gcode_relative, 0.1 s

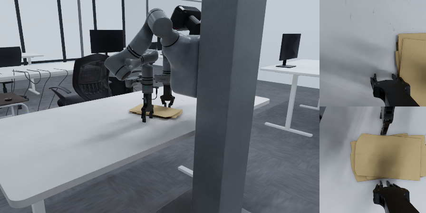R 268 -93 13, 0 0 -100, 94 34 0, 22. L 189 131 13, 0 1 -100, 34 -94 -1, 64. Camera -754 928 445, 70 -65 -29, -68 -73 0

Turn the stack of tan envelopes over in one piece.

T1 G91 G1 X-1.3 Y2.2 Z-0.1 A0.0 B0.0 C0.0 S23.7
T2 G91 G1 X1.3 Y-2.2 Z0.1
